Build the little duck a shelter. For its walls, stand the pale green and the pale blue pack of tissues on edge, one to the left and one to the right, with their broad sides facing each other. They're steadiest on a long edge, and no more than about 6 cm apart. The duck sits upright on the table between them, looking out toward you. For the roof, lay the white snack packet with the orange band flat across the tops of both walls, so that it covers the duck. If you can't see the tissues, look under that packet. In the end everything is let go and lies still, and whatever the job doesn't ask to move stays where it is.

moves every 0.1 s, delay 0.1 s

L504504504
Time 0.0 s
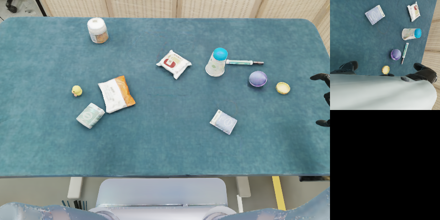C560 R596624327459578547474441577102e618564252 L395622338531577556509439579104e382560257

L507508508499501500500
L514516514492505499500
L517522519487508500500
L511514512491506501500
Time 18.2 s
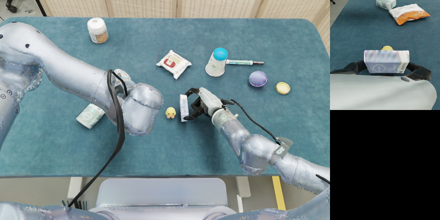C560 R518665345418556496496500600066e592605266 L478649347541591508455513588034e444569314

R497504500500503504490
R498502500
Re501498504
Re502497505
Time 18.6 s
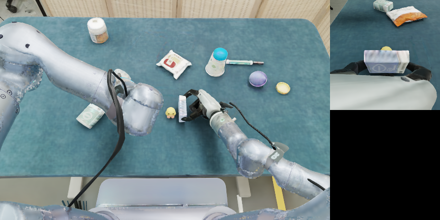C560 R517667345415552499499500600066e590608263 L478649347541591508455513588034e444569314

hold
R502500501
hold
hold
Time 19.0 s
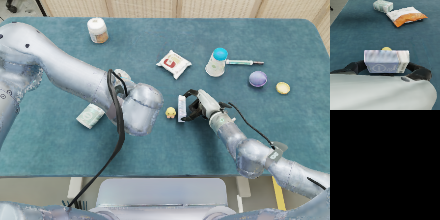C560 R517667345415552499499500600066e590607265 L478649347541591508455513588034e444569314

hold
hold
R498504499
R497508497
R496509496
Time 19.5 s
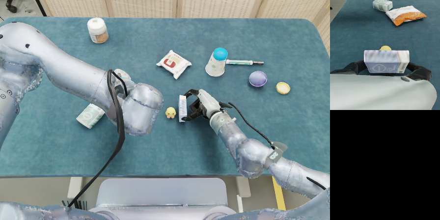C560 R517668345415553500499500600066e590607265 L478649347541591508455513588034e444569314

R497507497
R498504499500500500536e500498505
R498501499500500501536e501497506
R499501499500499500527
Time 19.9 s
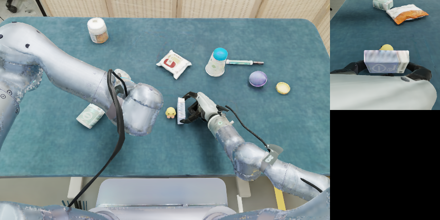C560 R516670345415552500500500600077e589608265 L478649347541591508455513588034e444569314

R501501499500499499506
hold
hold
hold
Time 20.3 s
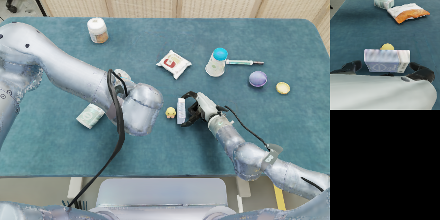C560 R516670344415553499499500600089e590607265 L478649347541591508455513588034e444569314

R503495500 L495502499499502501500
R507490500 L490504498498505503500
R516482502 L489505498498509507500
R524476503 L492505498498512509500
R522481504 L496503499498509507500
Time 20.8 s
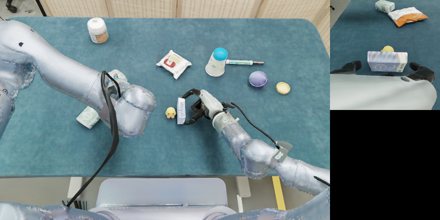C560 R520665344415553498498500600089e594604266 L474651346535594502462513592034e442568314

R522482504 L496502500499509507500
R524479504 L495503499499511509500
R524481505 L496503499499510508500
R523480505 L497503499499510508513
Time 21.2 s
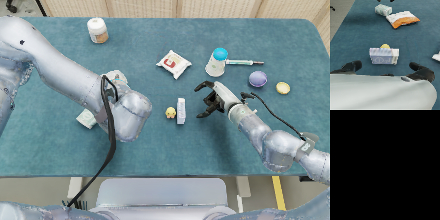C560 R529657346415553499498500600089e602596266 L471652345523597495473511596034e443567314

R523476505 L495503499500512509513
R522479506 L496503499500510507509
R512490502 L494504499500511509520
R503497500 L493505499501514512520
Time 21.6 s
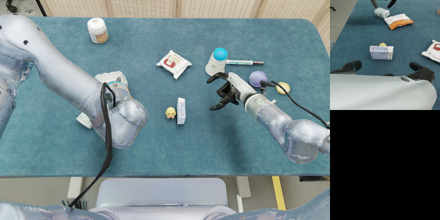C560 R537649348415553499499500600089e608587266 L469653345511599492486509599046e444566314

L492506497501516513528
L493507496501516513520
L492507497502516513527
L492507496503516513520
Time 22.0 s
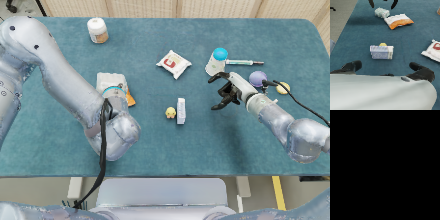C560 R538649348415553499499500600089e609586266 L465655344491599494506507600077e447567314

L491507497504516513516
L492507497505516512509
L492506497505515512506
L492506497505515512500
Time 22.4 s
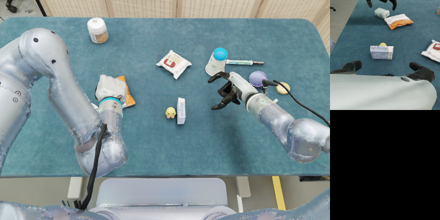C560 R537648348415553499498500600089e609586266 L461658343473596504527503596095e451571313

L492506498507516512500
L492507498508516512500
L493507497506511509500
L494506498503507505500
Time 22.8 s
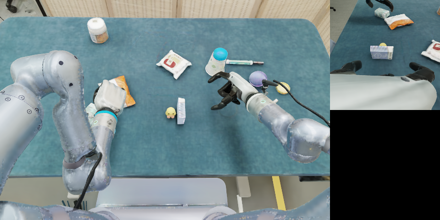C560 R537648348415553499498500600089e609586266 L457660343460589520545501589096e455579310

L495505500502505503500e494511496
L495505499503505503500e493511496
L495505499503504503500
L495505498502504503500
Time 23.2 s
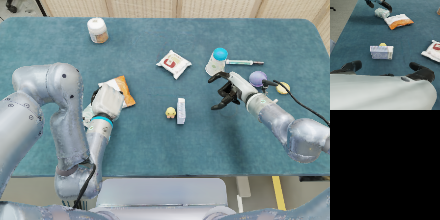C560 R537648348415553499498500600089e609586266 L454662342456586526552500586096e454583309

L498503499501503502500
hold
hold
hold
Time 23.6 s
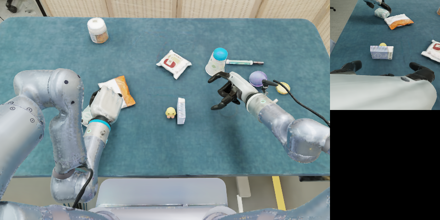C560 R537648348415553499498500600089e609586266 L453663342455585529554500584096e454585308

L488506499
L474512499
L467517498
L470520497
L481519498e478514492
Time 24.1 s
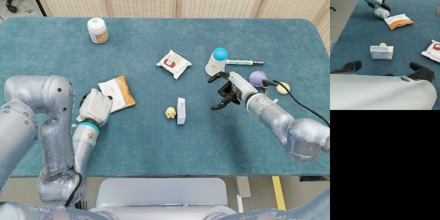C560 R537648348415553499498500600089e609586266 L444668342456585529554499584096e448589306

L490516498e482511493
L498510500
L499506500
L501504499500500500460
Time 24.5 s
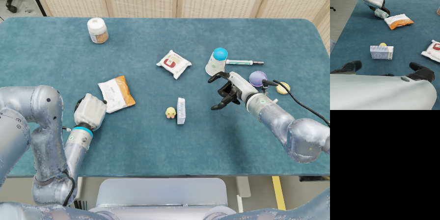C560 R537648348415553499498500600089e609586266 L440673342455584529554500584096e443593304

L500502499500500500460
L500501499500500500460
L500501499500500500460
L500501499500500500460
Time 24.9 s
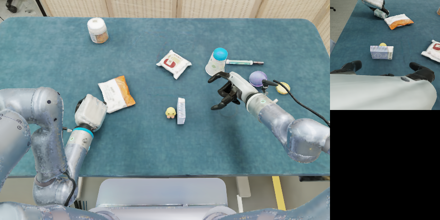C560 R537648348415553499498500600089e609586266 L440674342455584530555500584069e443593303

L500501499500500500460
L502493499
L503486500
L512472503497497494490e493472517
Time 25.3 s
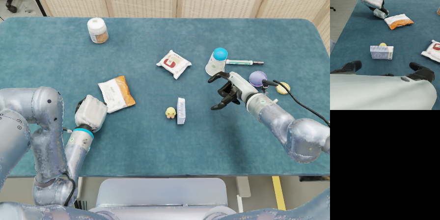C560 R537648348415553499498500600089e609586266 L440672341455585529555500584069e443591304

L520464504494494489490e490457522
L525466506493493484490
L523475504492494483490
L521482503491494484490
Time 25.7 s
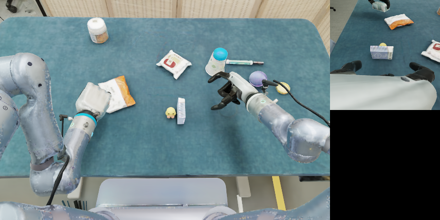C560 R537648348415553499498500600090e609586266 L448661342469593518548500588069e440578311

L521484503492493484490
L523486503493493483490
L523487502493493483490
L525489502493493483490
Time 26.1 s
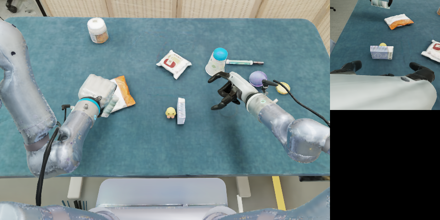C560 R537648348415553499498500600090e609586266 L456656342488599506540499592069e436566314

L525491503493493483490
L526494502494494483490
L525496502495493483490
L525499502495493483490
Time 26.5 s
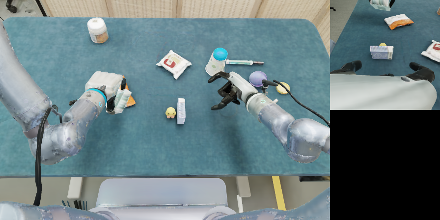C560 R537648348415553499498500600090e609586266 L468652343516599495530500595069e431559313

L525500503495493482490
L525502503496493482490
L525504503497494482490
L525508501497494482490
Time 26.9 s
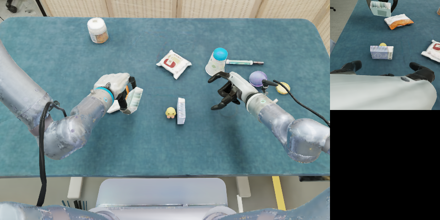C560 R537648348415553499498500600090e609586266 L478653344541591492520499598069e427562312

L523509501497494482490
L522511501497493482490
L521512502498493482490
L520514501498494482490
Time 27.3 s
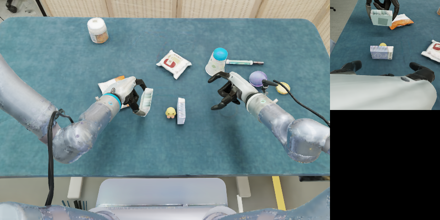C560 R537648348415553499498500600090e609586266 L486656344562578493511500599069e425570310

L518513500499494483490
L511509500500497490490e494523488
L508509500500498494490
L507509502500498494490
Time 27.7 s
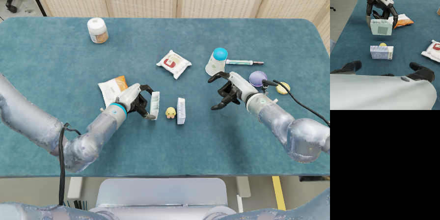C560 R537648348415553499498500600090e609586266 L493661344578562498503500600069e423583305

L508510499500499495490
L506508500500499496490
L504507500500499497490
L504507500500499497490
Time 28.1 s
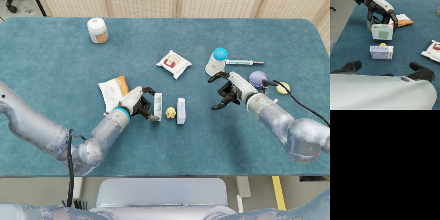C560 R537648348415553499498500600090e609586266 L496664344582557499501500600069e423587302

L504506500500499497490
L504506500500499497490
L503505500
L502503500
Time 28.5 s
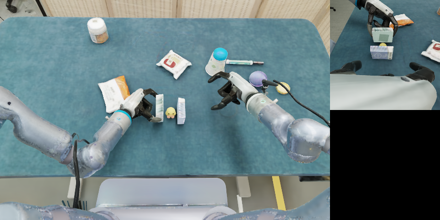C560 R537648348415553499498500600090e609586266 L497667345585553501499500600069e424591301

hold
hold
hold
L501504499
L503508497
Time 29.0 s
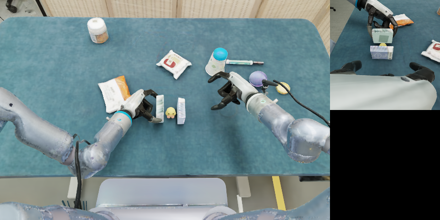C560 R537648348415553499498500600090e609586266 L498667345585553501499500600069e424592300

L502509496
L501507498
L499503500500500500535
L500501500500500500535
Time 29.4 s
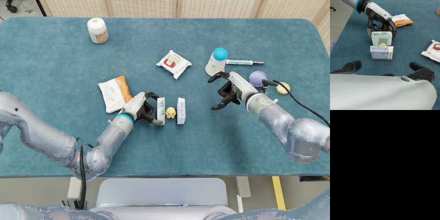C560 R537648348415553499498500600090e609586266 L498670344585553501499500600069e426594299

L500500500500500500524
L499500500500500500506
hold
hold
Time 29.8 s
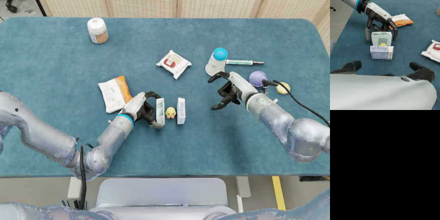C560 R537648348415553499498500600090e609586266 L498670344585553501499500600091e426594299

hold
L494495501
L489490502
L481486506500506506500
L475484509501511511500
L476487512502513512500
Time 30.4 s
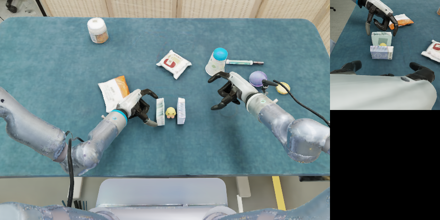C560 R537648348415553499498500600090e609586266 L495667344583555497503501600091e422589301

L482492509502515512500
L485494508502516513500
L484494509503515513500
L484496509504515513500
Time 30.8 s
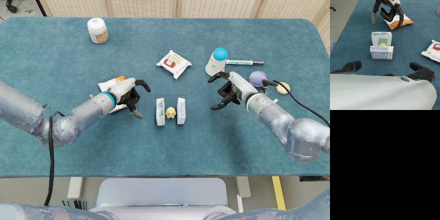C560 R537648348415553499498500600090e609586266 L485663349568571482525500597091e417572307

L483496510505515513500
L483496511505515512505
L482497511506515512505
L482498511507515512505
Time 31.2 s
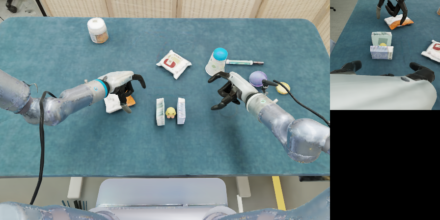C560 R537648348415553499498500600090e609586266 L478662352550583475545500589093e417562308

L483498511507515511500
L483498511508515511505
L483499511508516511500
L485500510509515510500
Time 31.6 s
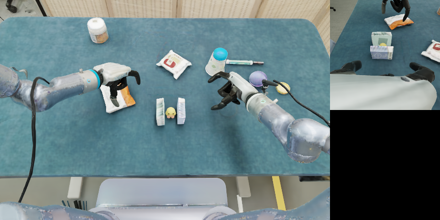C560 R537648348415553499498500600090e609586266 L472661357531592475563500578095e416559308

L484500511510515510500
L486500509510515509500
L485500510511516509500
L488501508511516508500
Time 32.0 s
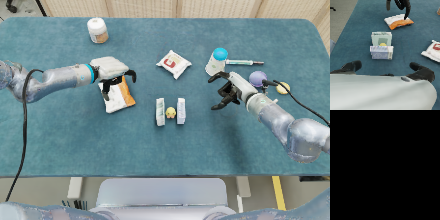C560 R537648348415553499498500600090e609586266 L465661361514598483578500563095e415558308

L490502506510514507500
L495502503506509503500
L496503503504506502500
L497505502504505502500
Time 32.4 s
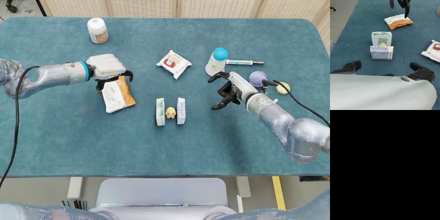C560 R537648348415553499498500600090e609586266 L461662363504600493587500549095e416560308

L497505502504505502500
L496505502504505502500
L496504503504505501500
L497504502503505501500
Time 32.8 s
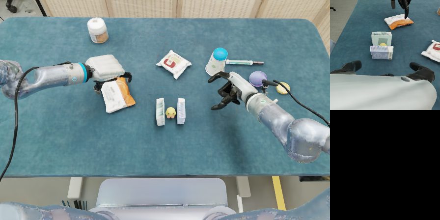C560 R537648348415553499498500600090e609586266 L459664365501600499590500543095e416563308

L500502500501503501500
hold
hold
hold
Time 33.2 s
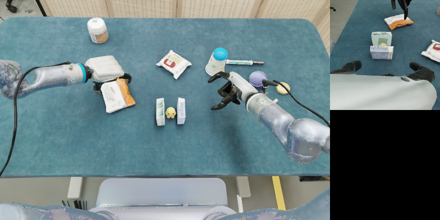C560 R537648348415553499498500600090e609586266 L459664365500600500592500540095e416564308

hold
L500508501500500500491
L500515501500500500491
L500513499
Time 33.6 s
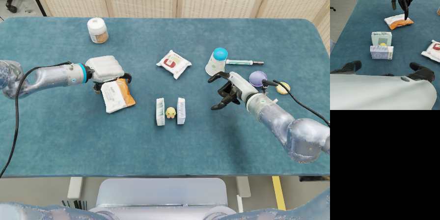C560 R537648348415553499498500600090e609586266 L459666365500600500591500540094e417566308

L501510499
L501510500
L501511499
L500509499
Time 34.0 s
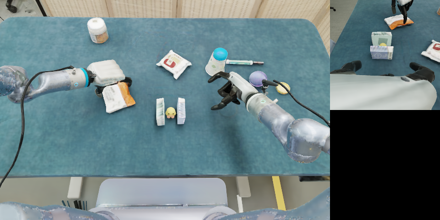C560 R537648348415553499498500600090e609586266 L459671365499600500591500540093e418571307

L500506500
L500506499
L501506499
L500506499
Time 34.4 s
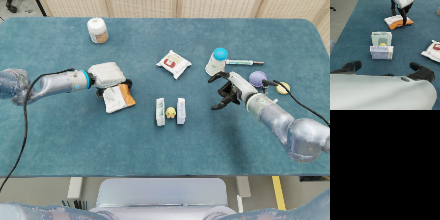C560 R537648348415553499498500600090e609586266 L459673365500600500591500540093e419573307

L500506499
L500503499
L501502499
hold
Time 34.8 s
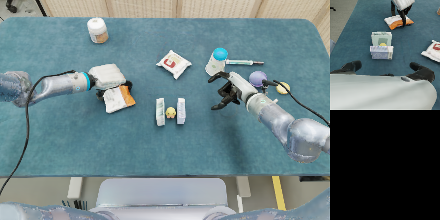C560 R537648348415553499498500600090e609586266 L459675365499600500591500540093e419575306

hold
hold
hold
L500499499
hold
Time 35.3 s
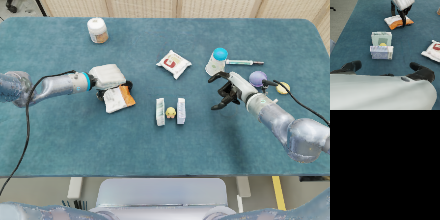C560 R537648348415553499498500600090e609586266 L459675365500600500592500540093e419576306

L500499500500500499460
L500498501501500500460
L500500500500500500460
L500500500499499500460
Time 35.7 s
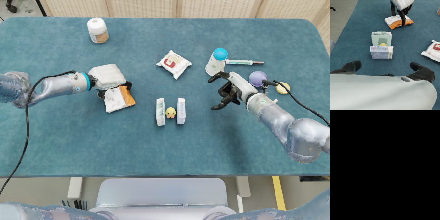C560 R537648348415553499498500600090e609586266 L459675365500600500592500540078e419575306

L499499501501500500460
L502492499
L503485499
L512469498500495500490
